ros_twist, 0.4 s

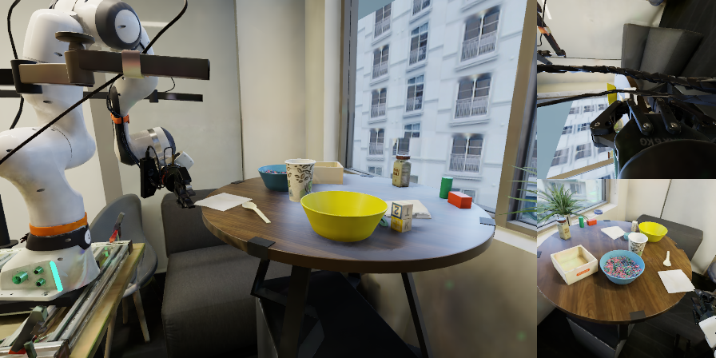R 308 84 3, 42 -87 -26, -12 23 -96, 36. Camera 383 -758 243, 18 96 -22, 98 -19 -1

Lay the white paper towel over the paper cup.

twist: {linear: {x: 0.019, y: -0.042, z: 0.003}, angular: {x: 0.00, y: 0.00, z: 0.00}}
gripper: {position: 0.037}
